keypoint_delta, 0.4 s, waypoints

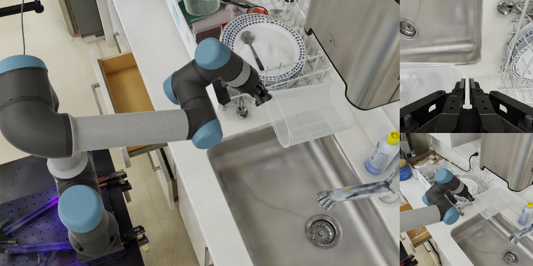R 185 1156 798, 56 82 14, -25 0 97, 6. Camera 1419, 0 86 50, 100 0 0

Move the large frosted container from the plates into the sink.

R512556455497502503501502492
